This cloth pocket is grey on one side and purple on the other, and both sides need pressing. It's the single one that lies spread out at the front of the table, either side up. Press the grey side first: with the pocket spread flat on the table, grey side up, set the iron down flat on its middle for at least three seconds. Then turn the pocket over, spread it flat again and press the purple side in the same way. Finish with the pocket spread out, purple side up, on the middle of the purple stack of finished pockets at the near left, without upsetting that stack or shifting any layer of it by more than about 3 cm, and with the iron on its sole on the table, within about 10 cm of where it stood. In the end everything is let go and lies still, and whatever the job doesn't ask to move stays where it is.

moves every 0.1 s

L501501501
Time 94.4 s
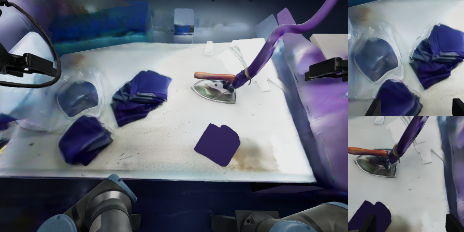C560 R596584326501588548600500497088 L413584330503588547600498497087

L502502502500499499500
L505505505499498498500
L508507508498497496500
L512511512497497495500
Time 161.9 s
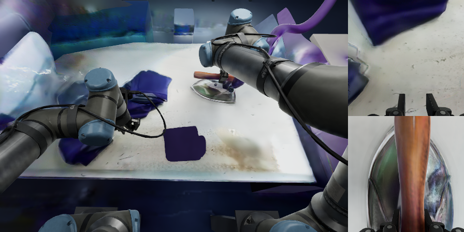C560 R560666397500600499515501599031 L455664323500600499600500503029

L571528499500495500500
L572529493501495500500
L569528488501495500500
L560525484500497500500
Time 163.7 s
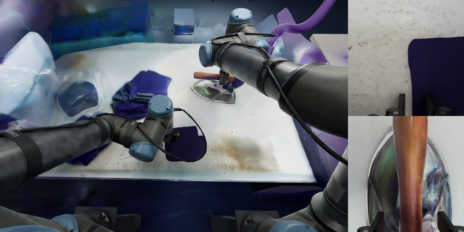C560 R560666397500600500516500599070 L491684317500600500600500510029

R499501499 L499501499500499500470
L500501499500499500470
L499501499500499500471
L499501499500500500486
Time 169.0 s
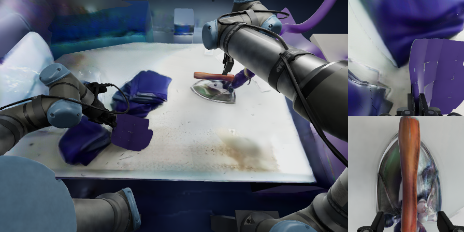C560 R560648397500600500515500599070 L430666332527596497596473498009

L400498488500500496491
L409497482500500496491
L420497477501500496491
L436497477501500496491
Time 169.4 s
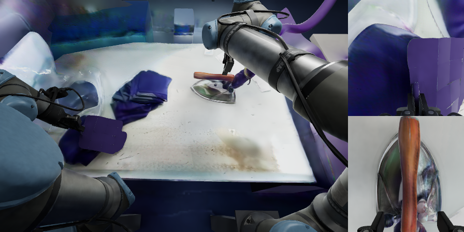C560 R560648397500600500515500599070 L398665326532595498595468498009

L452498479501500497491
L471499486
L487500493
L497500499
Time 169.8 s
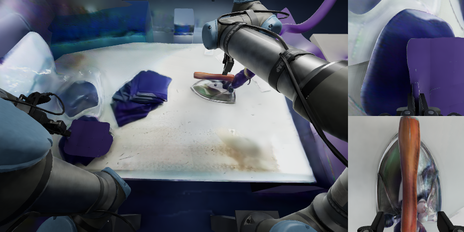C560 R560648397500600500515500599070 L388665321534594499594466498009

hold
hold
hold
hold
L494503500
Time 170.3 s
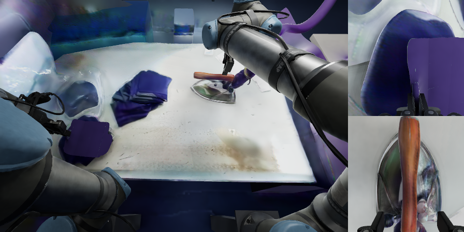C560 R560648397500600500515500599070 L388665321534594499594466498009

L489505500
L484507500
L485506500
L490504500
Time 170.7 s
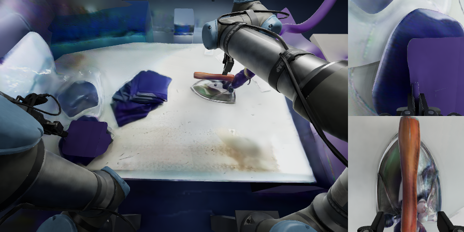C560 R560648397500600500515500599070 L384667321534594498594466498009

L491504500
L490504501
L488505500
L489504500
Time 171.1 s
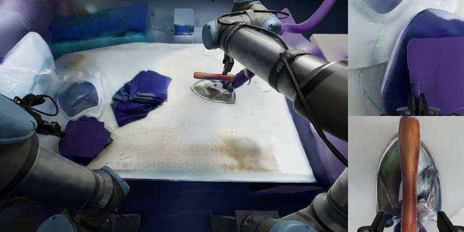C560 R560648397500600500515500599070 L380668321534594498594466498009

L491504500
L491503501
L494503500
L496502500501499500521
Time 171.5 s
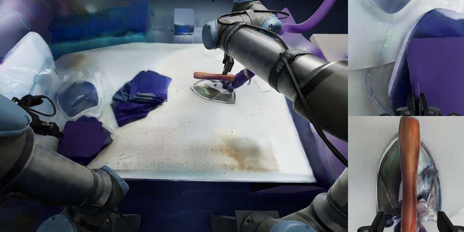C560 R560648397500600500515500599070 L377670321534594499594466498009

L499501500501500500521
L500501499500500500521
L500500499500500500512
L498494500
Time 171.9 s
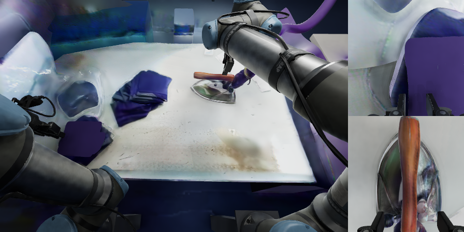C560 R560648397500600500515500599070 L377670321534594499594466498029

L495489500
L493484501
L492485500
L495490500
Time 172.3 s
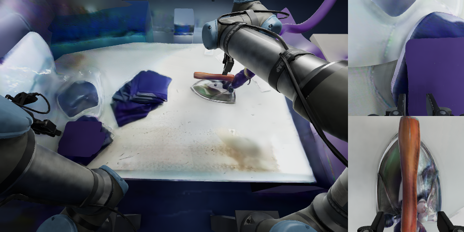C560 R560648397500600500515500599070 L375665321535594499594465498029

L497496499
hold
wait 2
L497492501
L491474503
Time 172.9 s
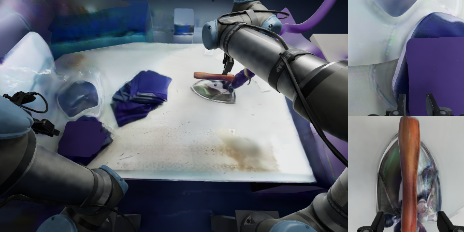C560 R560648397500600500515500599070 L375664321534594499594466498029

L485450504
L483435502
L487435500
L492453499
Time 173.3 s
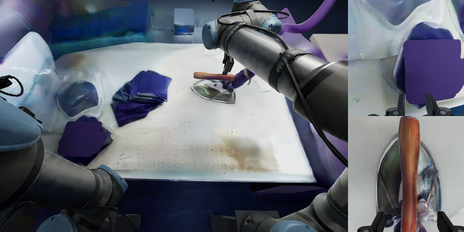C560 R560648397500600500515500599070 L369642322534594499594466498029

L497477499
L499494499
hold
hold
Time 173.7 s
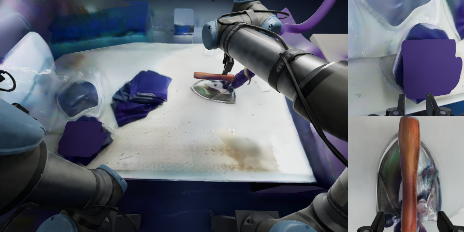C560 R560648397500600500515500599070 L369638322534594499594466498029

hold
hold
hold
hold
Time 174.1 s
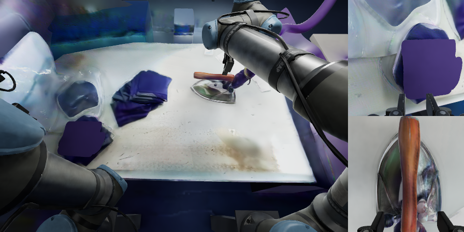C560 R560648397500600500515500599070 L369638322534594499594466498029

hold
hold
hold
hold
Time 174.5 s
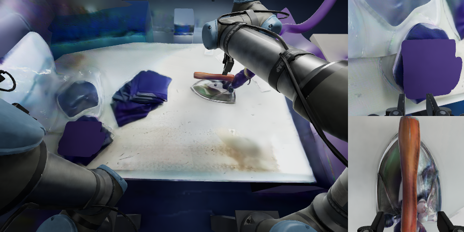C560 R560648397500600500515500599070 L369638322534594499594466498029

hold
hold
hold
hold
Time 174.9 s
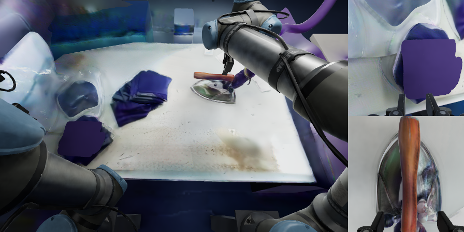C560 R560648397500600500515500599070 L369638322534594499594466498029

done
